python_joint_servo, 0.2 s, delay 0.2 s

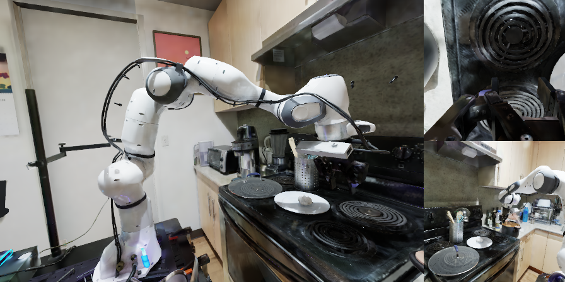R joints -29 19 -6 -98 10 127 -41, 590 -374 170, 22 -1 -98, 0 100 -1, 49. Camera 12 -668 395, 43 90 -9, 90 -43 -7
arm.servo_j([-0.512, 0.333, -0.096, -1.705, 0.178, 2.221, -0.719])
arm.gripper.move(0.049)

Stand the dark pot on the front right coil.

arm.servo_j([-0.708, 0.674, -0.078, -1.198, 0.273, 2.022, -1.009])
arm.gripper.move(0.048)
